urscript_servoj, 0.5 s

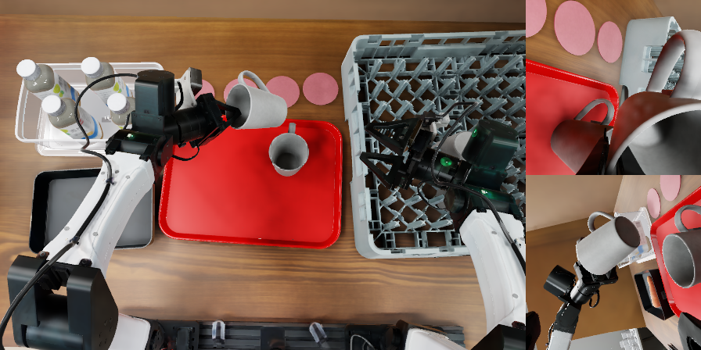R joints -13 87 52 -8 -71 59, 362 -169 226, 44 87 -22, -28 -10 -96, 87. L joints -7 102 71 -16 38 -45, 438 81 178, 45 -68 -58, 17 -57 81, 7. Camera 145 5 880, 23 2 -97, 2 -100 -2
servoj([-0.2337, 1.5224, 0.9049, -0.1396, -1.2331, 1.0256]) # right
rq_move(20) # right
servoj([-0.1169, 1.7801, 1.2319, -0.2837, 0.6613, -0.7917]) # left
rq_move(236) # left

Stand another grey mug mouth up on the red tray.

servoj([-0.3668, 1.6295, 1.3292, -0.8690, -0.6429, 0.3419]) # right
rq_move(17) # right
servoj([-0.2067, 1.8180, 1.4342, -0.8158, 0.0816, -0.1300]) # left
rq_move(255) # left
